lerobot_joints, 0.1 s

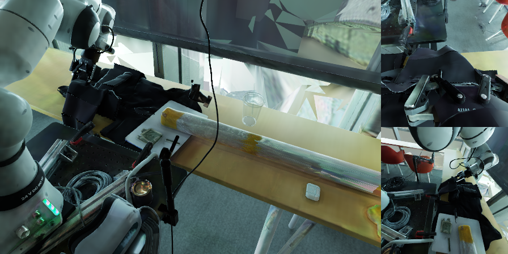R joints 9 67 28 -61 -3 86 34, 493 327 103, -70 3 -72, 5 100 -1, 78. Camera -152 -544 745, 66 34 -67, 47 -89 0
{"j1.pos": 8.8, "j2.pos": 66.9, "j3.pos": 27.5, "j4.pos": -61.0, "j5.pos": -3.4, "j6.pos": 86.1, "j7.pos": 33.8, "grip.pos": 88}

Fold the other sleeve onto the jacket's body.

{"j1.pos": 9.9, "j2.pos": 69.3, "j3.pos": 26.6, "j4.pos": -56.8, "j5.pos": -4.2, "j6.pos": 84.5, "j7.pos": 33.7, "grip.pos": 44}
